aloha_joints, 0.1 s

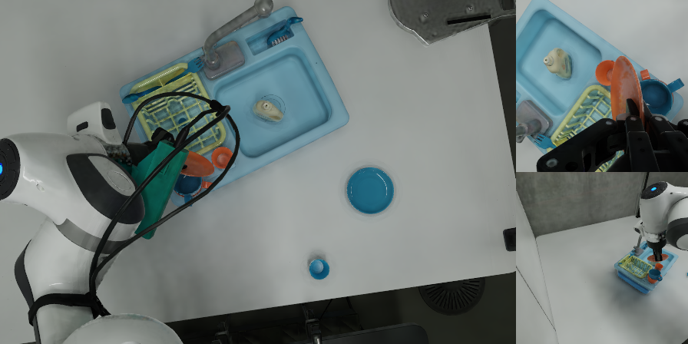R joints 11 21 7 -117 -34 123 -10, 554 84 255, 0 -44 -90, -78 56 -28, 6. Camera 459 -38 1154, 7 -1 -100, -17 -99 0
[0.184, 0.360, 0.128, -2.037, -0.600, 2.151, -0.174, 0.07]

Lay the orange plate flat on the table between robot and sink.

[0.256, 0.259, 0.096, -2.195, -0.704, 2.139, 0.175, 0.00]
